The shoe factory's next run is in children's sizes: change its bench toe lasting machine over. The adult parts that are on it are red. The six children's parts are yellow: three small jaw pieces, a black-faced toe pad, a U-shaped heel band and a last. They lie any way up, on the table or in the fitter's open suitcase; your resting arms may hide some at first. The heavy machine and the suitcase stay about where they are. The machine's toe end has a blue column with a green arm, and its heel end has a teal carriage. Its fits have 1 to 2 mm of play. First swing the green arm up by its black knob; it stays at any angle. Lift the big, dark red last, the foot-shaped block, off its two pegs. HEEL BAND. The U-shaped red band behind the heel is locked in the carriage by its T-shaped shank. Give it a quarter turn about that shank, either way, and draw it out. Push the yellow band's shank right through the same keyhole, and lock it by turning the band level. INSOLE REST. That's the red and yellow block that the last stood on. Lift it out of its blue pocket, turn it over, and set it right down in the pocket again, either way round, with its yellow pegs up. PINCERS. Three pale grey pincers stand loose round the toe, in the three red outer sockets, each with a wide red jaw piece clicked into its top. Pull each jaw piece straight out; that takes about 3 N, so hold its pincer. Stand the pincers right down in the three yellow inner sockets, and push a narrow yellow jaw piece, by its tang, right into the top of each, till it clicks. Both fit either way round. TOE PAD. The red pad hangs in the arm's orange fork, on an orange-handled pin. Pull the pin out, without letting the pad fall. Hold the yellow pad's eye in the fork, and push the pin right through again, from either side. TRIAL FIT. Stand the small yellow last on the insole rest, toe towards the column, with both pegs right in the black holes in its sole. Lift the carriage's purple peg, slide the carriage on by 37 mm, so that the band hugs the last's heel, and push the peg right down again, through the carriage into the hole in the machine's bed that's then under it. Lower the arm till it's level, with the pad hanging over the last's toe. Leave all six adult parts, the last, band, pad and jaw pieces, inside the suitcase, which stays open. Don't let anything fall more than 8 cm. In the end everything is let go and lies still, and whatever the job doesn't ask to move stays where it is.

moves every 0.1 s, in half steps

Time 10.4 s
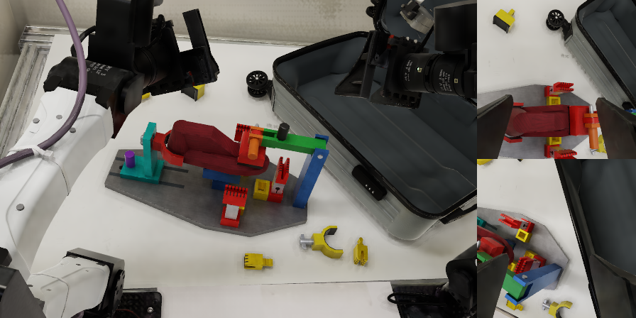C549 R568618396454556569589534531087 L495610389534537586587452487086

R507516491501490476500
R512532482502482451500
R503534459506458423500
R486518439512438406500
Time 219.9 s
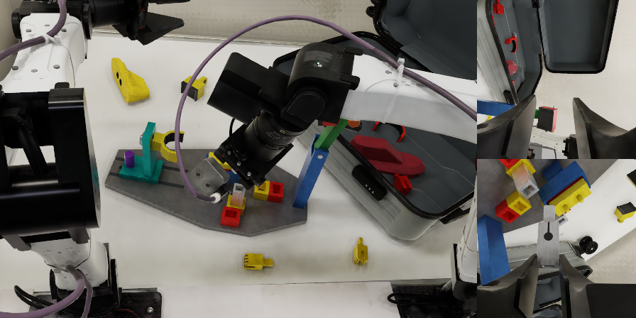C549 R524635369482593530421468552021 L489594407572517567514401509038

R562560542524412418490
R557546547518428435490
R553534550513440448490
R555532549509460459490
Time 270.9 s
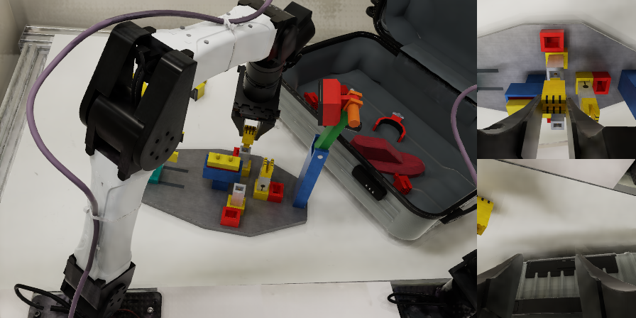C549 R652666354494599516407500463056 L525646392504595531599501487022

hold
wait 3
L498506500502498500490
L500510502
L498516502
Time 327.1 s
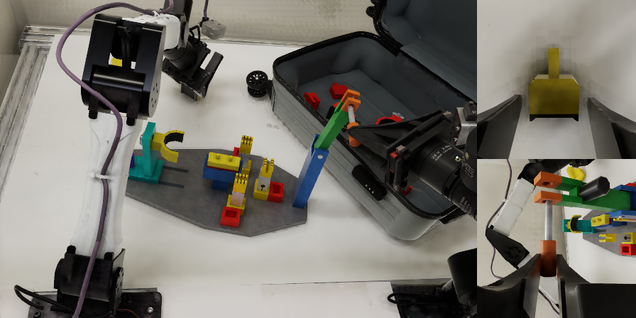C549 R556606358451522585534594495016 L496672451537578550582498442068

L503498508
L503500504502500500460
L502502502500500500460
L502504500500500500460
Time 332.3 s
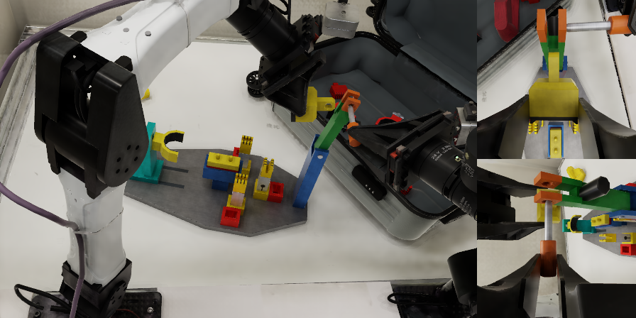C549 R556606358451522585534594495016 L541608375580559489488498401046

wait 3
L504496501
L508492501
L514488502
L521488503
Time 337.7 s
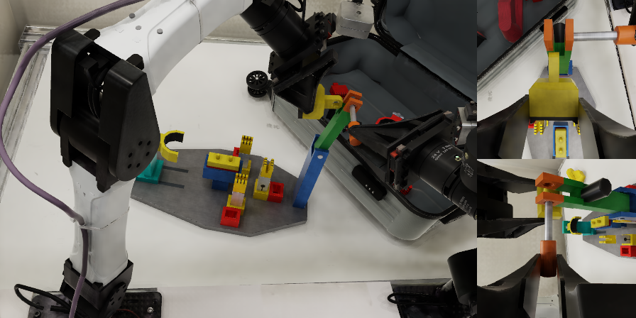C549 R556606358452522585534594495016 L545608376577563490488500401046

L486496488494498503490
L488496487
L489496489
L491496491
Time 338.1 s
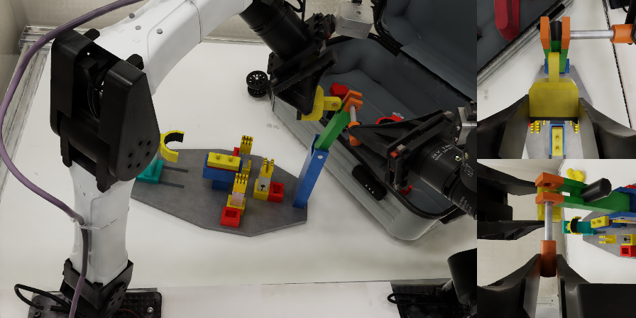C549 R556606358452522585534594495016 L544608375576564489488498401046

L491496495
L494494497
L496494499
L500494498
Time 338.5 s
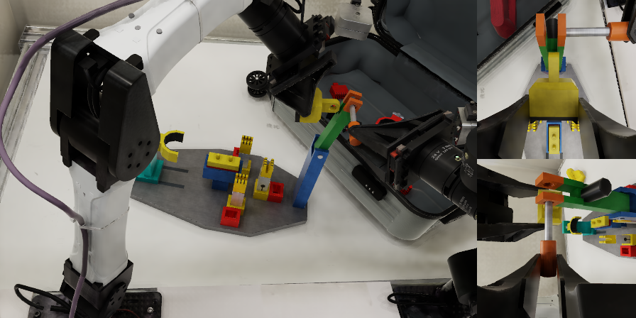C549 R556606358452522585534594495016 L543608375576564489488496401046

L500494500
L500496500
hold
hold
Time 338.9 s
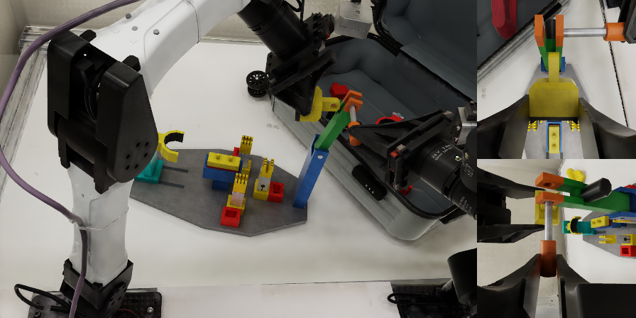C549 R556606358452522585534594495016 L543607374576564489488497401046

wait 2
L507498505502500498490
L511494509
L515490508504500497490
L519488510
L521496507
L525504505
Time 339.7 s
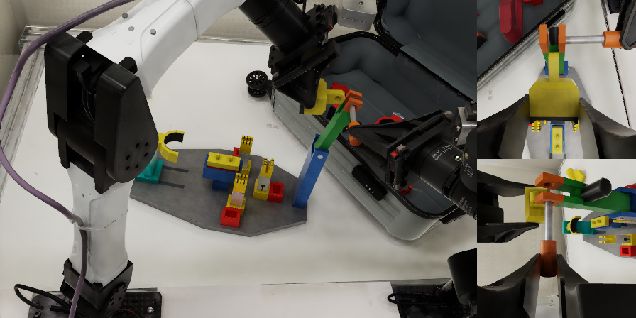C549 R556606358452522585534594495016 L544604375578562491488500401046

L523512505
L517516510
L514518514
L514518514
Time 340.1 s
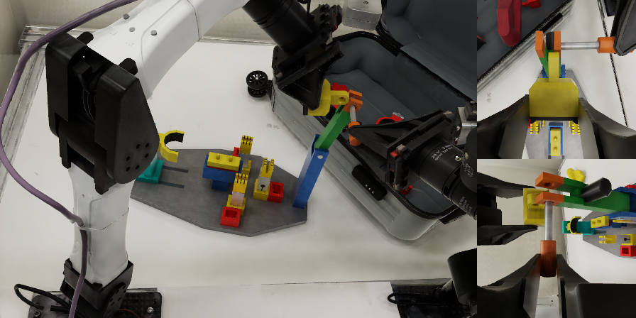C549 R556606358452522585534594495016 L545603374578562490488500401046

L514518514
L514518514
L512518515
L512516513
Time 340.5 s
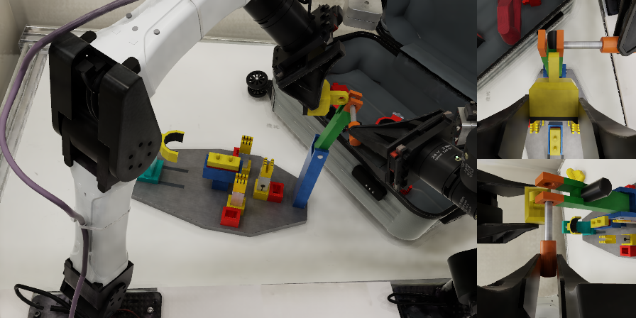C549 R556606358452522585534594495016 L545604374577563491489499401046

L511514511
L511510509
L511510507
L503502504
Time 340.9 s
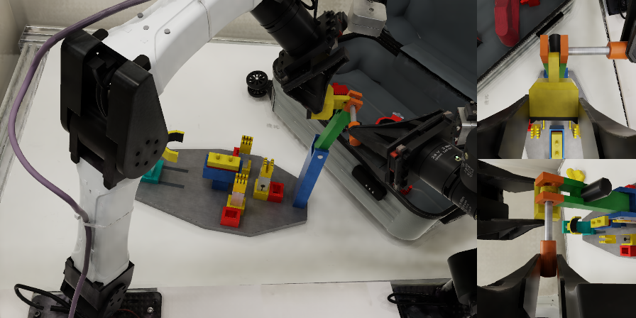C549 R556606358452522585534594495016 L547606375577563489488498401046

L494494503
L492494503
L494494501
L496494501
L496494501
L496494501
L496494501
L496494501
L496496501
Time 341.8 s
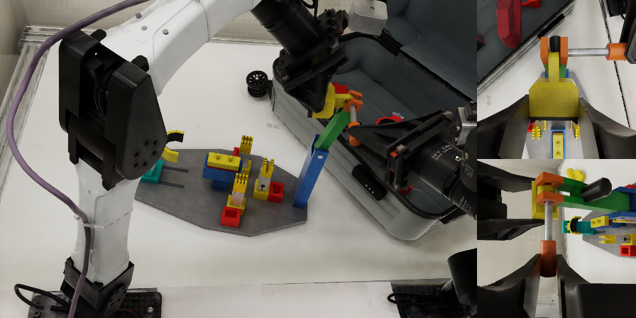C549 R556606358452522585534594495016 L548605375577563490487499401046

L496500501
L496504501
L496506501
L496506501
L496504501
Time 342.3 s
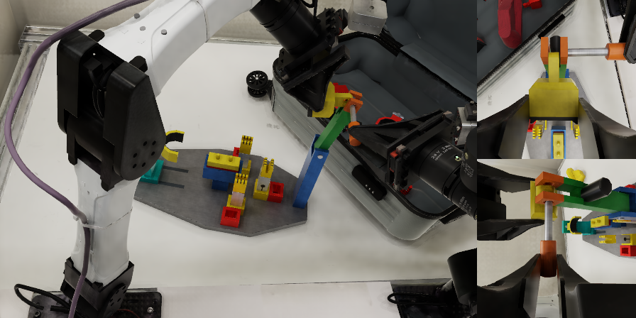C549 R556606358452522585534594495016 L547605375577563490488500401046

L498504500
L498504500
L498504500
hold
L504504501
L510504501500500500490
L514504500
L520504497
L520506497
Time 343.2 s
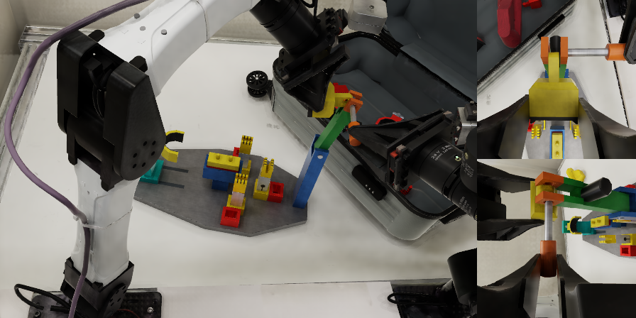C549 R556606358452522585534594495016 L547605375577563490488499401046

L518506500
L516504502
L514504502
L514504502
L514504502
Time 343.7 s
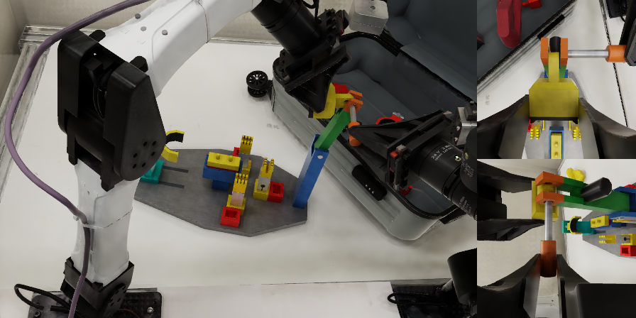C549 R556606358452522585534594495016 L548605375577563490489498401046

L514502502
L510502503
L506502503
L504504503
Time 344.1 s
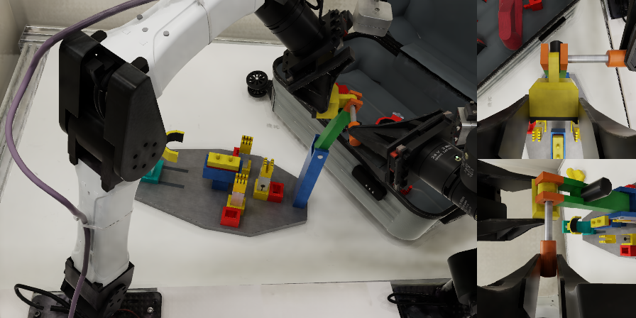C549 R556606358452522585534594495016 L549605375577563491488500401046

L502504502
L502504502
L502504502
L502504502
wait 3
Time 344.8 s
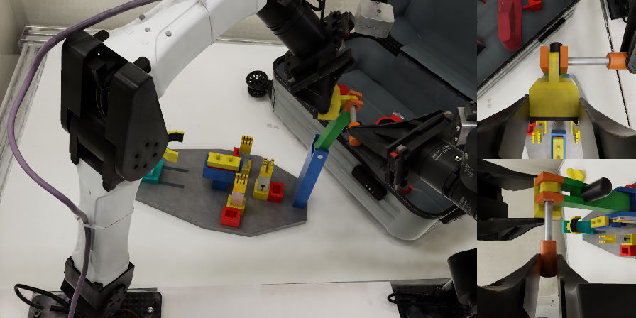C549 R556606358452522585534594495016 L550606375577563490488500401046

hold
R498500502500498502490
R497498504500494502490
R497498510
R496500515
R496502519
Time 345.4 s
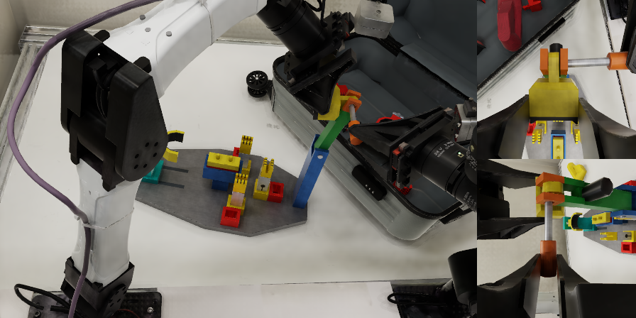C549 R556605358449523583534594495016 L550606375577563490488500401046

R497502521
R499502522
R499502522
R499502526504504501490
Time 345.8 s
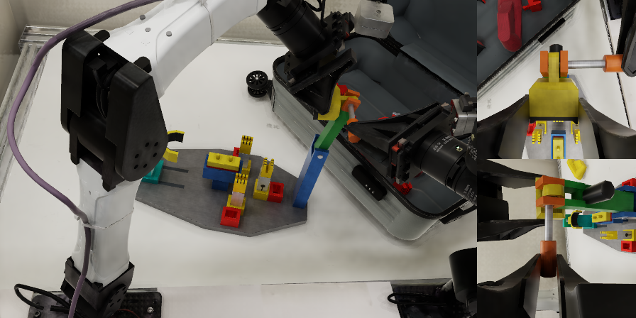C549 R556605359446524581535594495016 L550606375577563490488500401046

R502502532506506503490
R507500535506510503490
R509498539508512503490
R512496545508514503490
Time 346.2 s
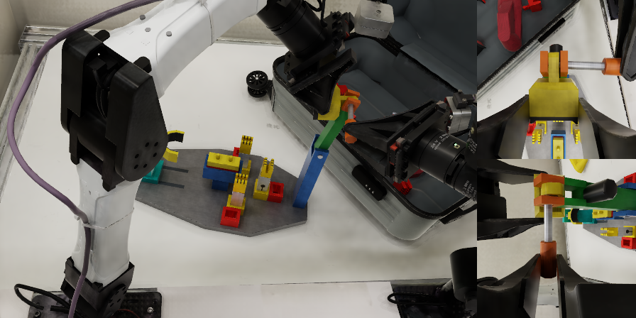C549 R554606360442525578535594496016 L550606375577563490488500401046

R515496551508516503490
R515502556508522499490
R518508562508526497490
R522506564510532497490
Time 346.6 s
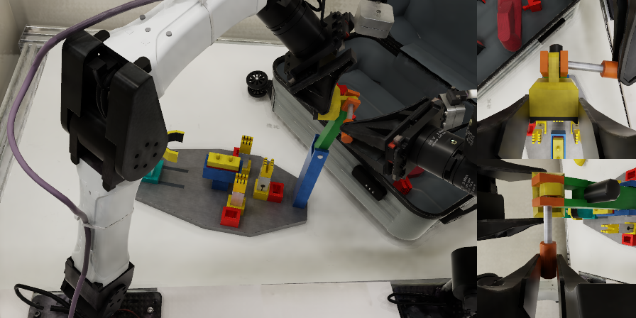C549 R553607360439526575535594496016 L550606375577563490488500401046

R527504565512534496490
R531504567514538496490
R535502568514540496490
R535502568514540496490
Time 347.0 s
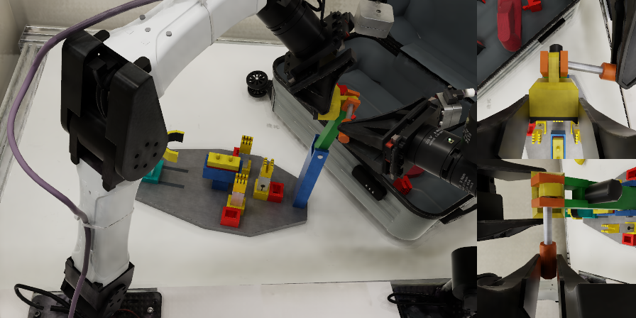C549 R553607360439526575535594496016 L550606375577563490488500401046

R537502566514540496490
R536496562512538498490
R538490560512536502490
R538490558512536502490
R536490556512534502490
R536490556512534502490
R536490556512534500490
R536490556512534502490
R536490556512534502490
R536490556512534500490
R536490556512534502490
R536490556512534502490
R536490556512534502490
R536492556512534500490
R536490556512534500490
R536490556512534502490
R536490556512534500490
R536490556512534502490
R500500500500500500490
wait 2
R503500506
R507502505500506500490
R511506505500510498490
R508498501500508500490
R506490497500506502490
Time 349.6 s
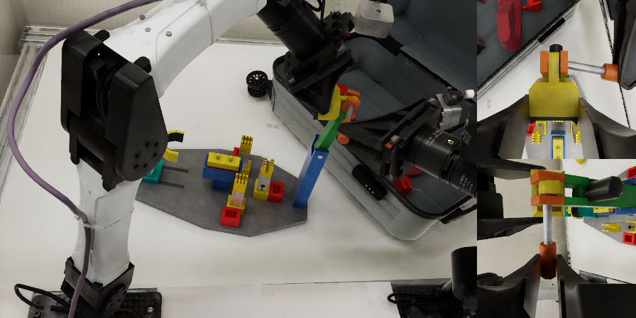C549 R552607360439526575535594495016 L550606375577563490488500401046

R504496499502504500490
R504500501
R505500505
R505500507
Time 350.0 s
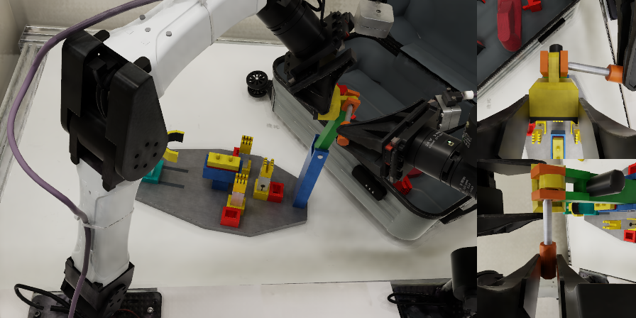C549 R552607359438526574534594495016 L550606375577563490488500401046

R507500507
R507500507
R507500507
R507500507
R505500507
R505502505
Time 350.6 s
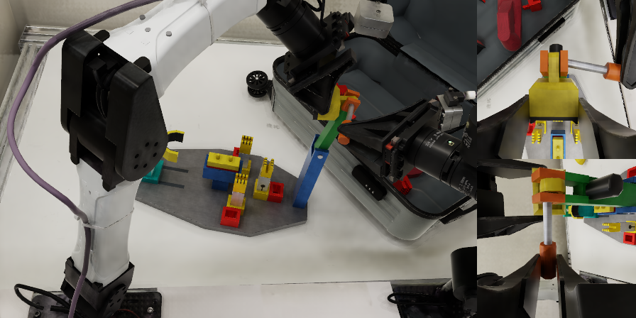C549 R553607360439526575534594495016 L550606375577563490488500401046

R503502504
R503502504
R503502504
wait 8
L493500493497500504490
L486500488495500507490
L491496493497500504490
L500492498500502500490
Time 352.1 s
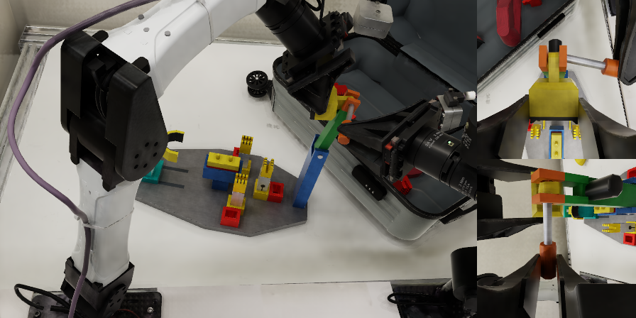C549 R553607360440526575534594495016 L549606374576564491489499401046

L504494499
L504498499
L504502497
L504502497
L504502497
L504502497
L504502497
L504502497
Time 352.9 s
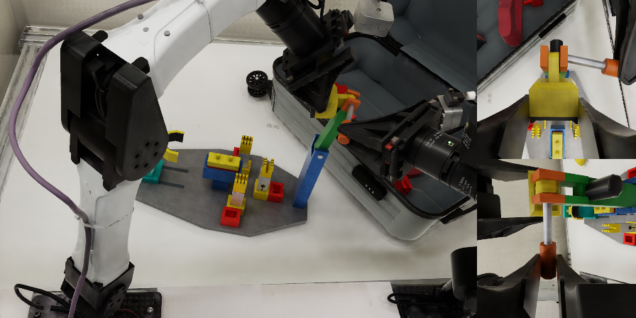C549 R553607360440526575534594495016 L549605375576565492489500401046

L504500497
L504498497
L504496497
L502496498
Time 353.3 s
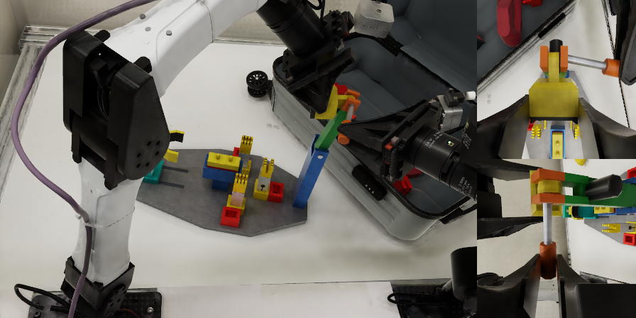C549 R553607360440526575534594495016 L549606375576565491488500401046

L502496498
hold
hold
hold
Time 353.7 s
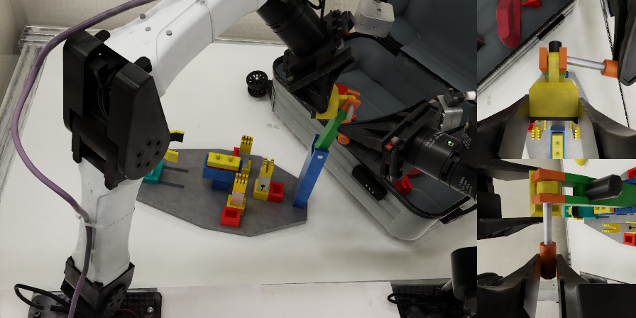C549 R553607360440526575534594495016 L549605374576564490488499401046

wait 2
L502496500
L504494499
L502496500
hold
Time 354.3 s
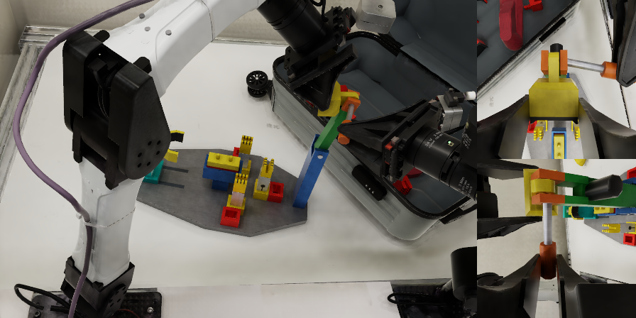C549 R553607360440526576534594495016 L549604375577563491488501401046

L500506498
L500506498
L500506498
L500506498
L500506498
L500504498
L500504498
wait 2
